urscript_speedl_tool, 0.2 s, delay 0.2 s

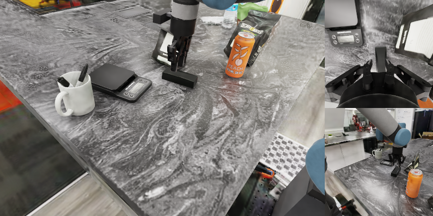R 73 348 640, -2 100 -2, 48 3 87, 42. Camera 416, 4 65 76, 100 -6 0

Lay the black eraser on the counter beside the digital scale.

speedl(in_tool([0.002, -0.002, 0.000, 0.00, 0.00, 0.00]), a=5)
rq_move(129)
